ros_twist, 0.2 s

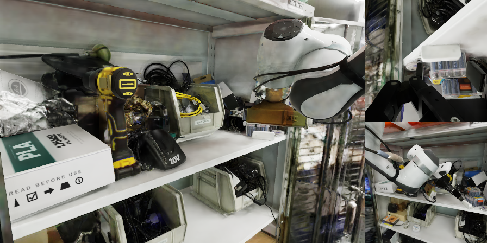R 684 -119 383, 51 -50 -70, 70 72 0, 60. Camera 165 446 536, 87 -45 -20, -46 -89 2

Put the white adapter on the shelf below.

twist: {linear: {x: 0.050, y: -0.040, z: -0.062}, angular: {x: 0.01, y: 0.00, z: -0.02}}
gripper: {position: 0.088}
